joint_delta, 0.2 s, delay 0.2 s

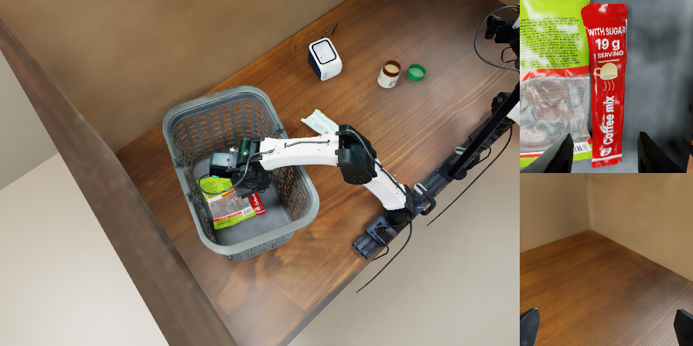R joints -41 27 19 -2 -1 0, 209 -432 243, 74 -65 -18, -66 -75 0, 95. L joints 43 127 109 -71 9 61, 334 530 92, 12 -10 -99, -32 -95 6, 41. Camera -71 844 1190, 35 -30 -89, -65 -76 0

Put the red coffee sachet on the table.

R500500500500500500501 L490534456548479500498
